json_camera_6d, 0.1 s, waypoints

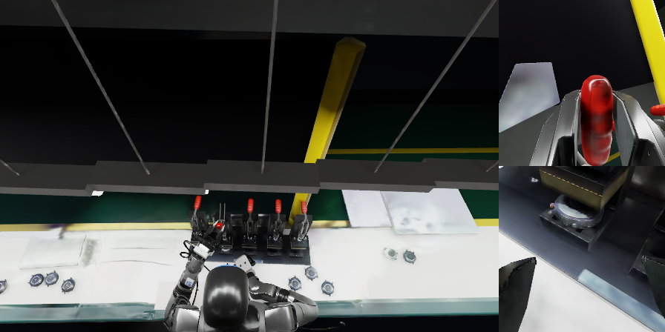R -54 392 1141, -49 -36 80, 84 -45 31, 73. L -101 203 941, 53 -84 -9, 84 54 -6, 22. Camera 1213, 1 -57 -82
{"right": {"position": [-0.054, 0.392, 1.141], "rotation": [-0.248, -0.816, -0.523, 0.839, -0.451, 0.306], "gripper": 0.073}, "left": {"position": [-0.101, 0.203, 0.941], "rotation": [-0.101, 0.039, -0.994, 0.842, 0.536, -0.064], "gripper": 0.022}}

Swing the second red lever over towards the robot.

{"right": {"position": [-0.053, 0.392, 1.141], "rotation": [-0.253, -0.811, -0.528, 0.837, -0.457, 0.301], "gripper": 0.074}, "left": {"position": [-0.101, 0.244, 0.952], "rotation": [0.075, 0.299, -0.951, 0.840, 0.495, 0.222], "gripper": 0.017}}
